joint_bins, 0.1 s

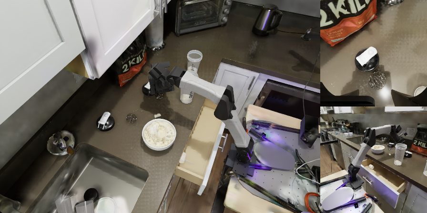R joints -3 128 132 -59 28 37, 526 -86 89, 49 -50 -72, -75 -66 -5, 72. Camera 199 600 928, 26 -56 -79, -90 -43 0

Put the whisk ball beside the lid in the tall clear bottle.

128 128 127 129 128 127 254
